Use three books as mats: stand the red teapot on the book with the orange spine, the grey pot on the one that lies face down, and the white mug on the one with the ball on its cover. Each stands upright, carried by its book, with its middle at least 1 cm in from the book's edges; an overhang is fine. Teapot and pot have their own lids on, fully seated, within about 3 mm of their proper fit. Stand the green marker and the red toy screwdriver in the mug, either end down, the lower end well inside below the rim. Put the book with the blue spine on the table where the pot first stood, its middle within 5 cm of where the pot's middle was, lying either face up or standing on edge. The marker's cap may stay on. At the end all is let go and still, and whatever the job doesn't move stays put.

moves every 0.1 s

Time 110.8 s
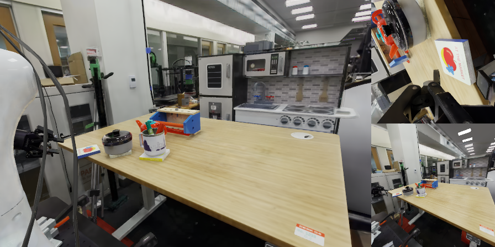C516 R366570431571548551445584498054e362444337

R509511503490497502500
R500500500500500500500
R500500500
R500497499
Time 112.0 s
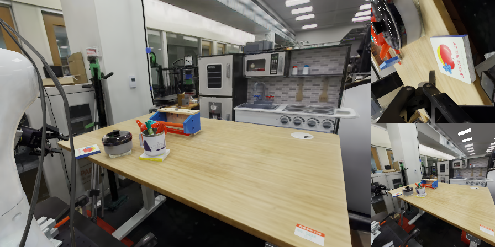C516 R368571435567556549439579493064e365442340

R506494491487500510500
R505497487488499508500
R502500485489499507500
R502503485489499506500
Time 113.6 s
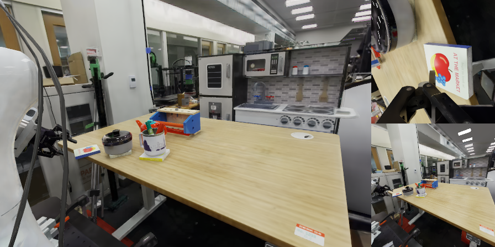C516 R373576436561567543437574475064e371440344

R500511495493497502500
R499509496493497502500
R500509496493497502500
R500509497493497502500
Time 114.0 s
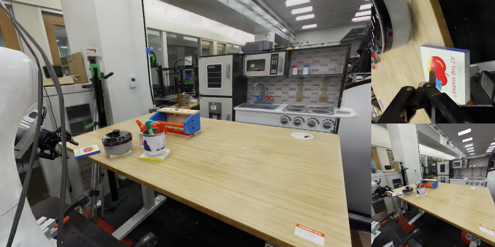C516 R374579436560568542438573471064e370441346

R499508497493497502500
R499508498493497502500
R499509499493496501500
R498508499494496501500
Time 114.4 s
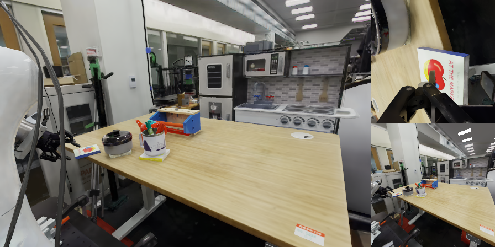C516 R375581436559569541439572467064e370442347

R499508500494496501500
R499508501494496501500
R498506502495496502500
R499505504495496501500
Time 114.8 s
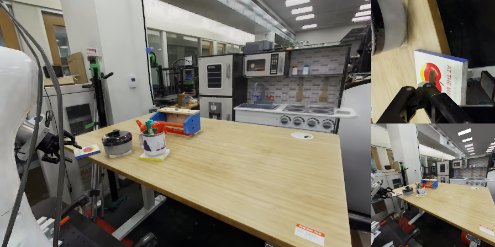C516 R376583436559570540440571464064e370443348

R500505505496496501500
R501505505496497501500
R502504506497497500500
R502503507497497500500
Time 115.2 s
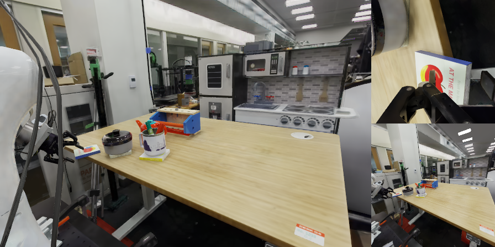C516 R378584437559570540441571462064e370443349

R501503507498497500500
R502502508498497500500
R503502509499497500500
R502502508
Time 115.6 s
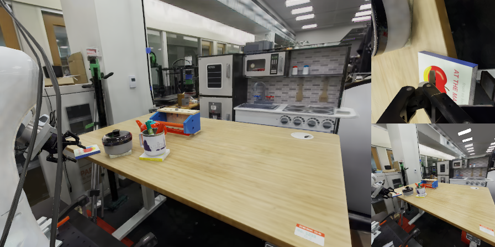C516 R380584438560569540442572462064e370443350

R503502509499498500500
R504502509499498499500
R503503508
R500500500500500500500
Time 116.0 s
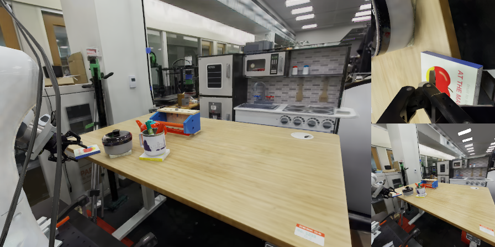C516 R381584439560569541443572462064e370444350

hold
R498499500
R494499496
R494499496
R496498498
R498497499
R499496500500500500460
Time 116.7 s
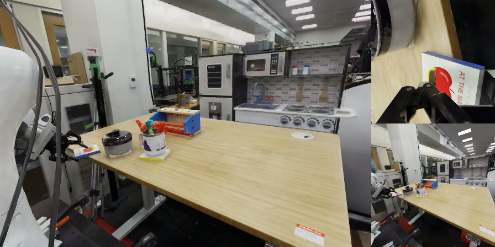C516 R381584439560569541443573462063e370444350

R500494501500500500460
R500493501500500500460
R500491501500500500460
R500487501500500501466
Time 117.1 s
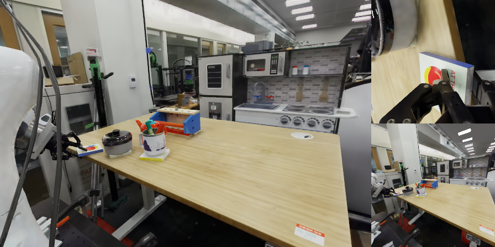C516 R382583440561568541444573462032e370444350

R500484500499500501467
R501481499499500502468
R501477498
R502474498498499502470
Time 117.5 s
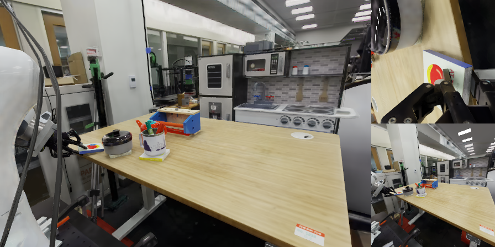C516 R382581441561567541443574464027e371443350

R504472497498499501471
R506472496497499501473
R507472495497499502476
R507469494497499502478
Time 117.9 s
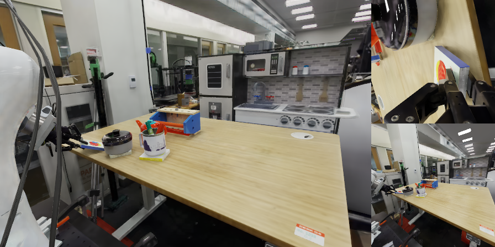C516 R383575444562567542443575465019e374440348

R507465493497498502480
R505460492496498502482
R503456490496498503484
R501464488496498503486
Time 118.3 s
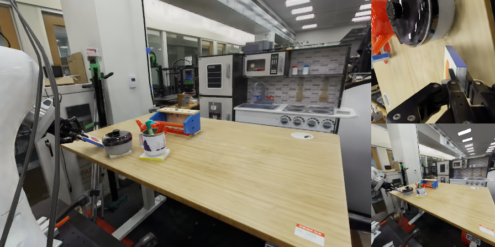C516 R385567445562566542444575465014e378436346

R501472487496499502486
R501482486496499502486
R502488487496499502490
R501490488497499501490
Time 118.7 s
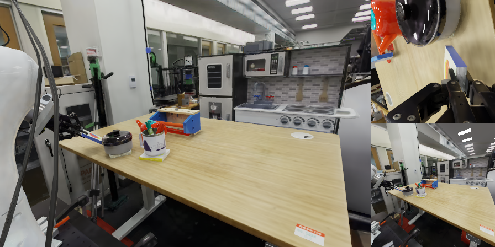C516 R385564444561567542443574464014e381433345

R500490489497499501490
R499489491497499502490
R498490493
R498492495
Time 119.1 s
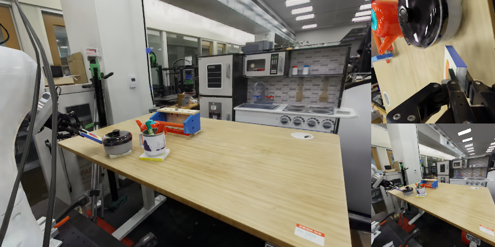C516 R386562443560568541444573461014e383431343

R499496496
R499500498
R499503500
R499505501
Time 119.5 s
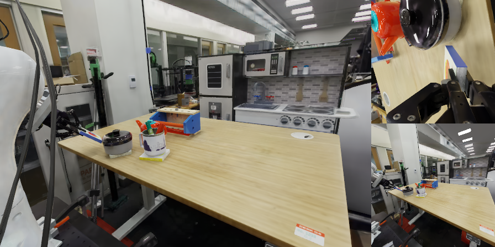C516 R386560441559569541443572461014e386430342

R499504502
R499504502
R500504503
R500503503
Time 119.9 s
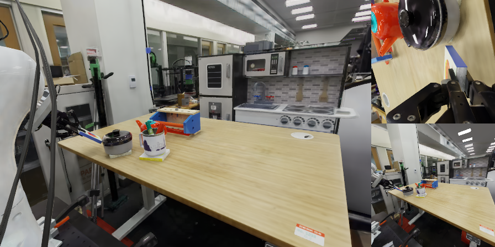C516 R385561441559570540442572461014e385430342

R500503504
R500503504
R499502504
R499501504
R499500504
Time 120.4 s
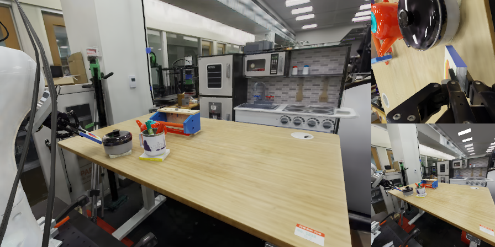C516 R386561441560569540443572461014e385430342

R499500503
hold
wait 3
R497491499501501501490
R494482498501502502490
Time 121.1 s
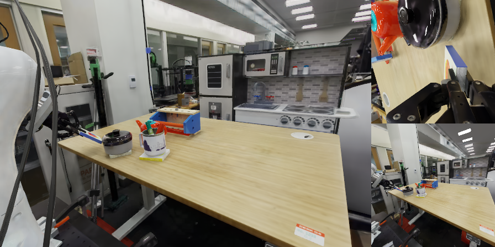C516 R385561442560569540442572462014e384430342

R490463498502503504490
R487445496502504506490
R493427494502506509490
R500416491502507512490
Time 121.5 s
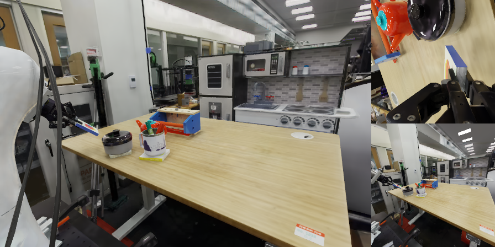C516 R382549444559571539437571467014e390427339

R518416487503509515490
R532421484503510517490
R544442480502509516490
R549462477501508515490
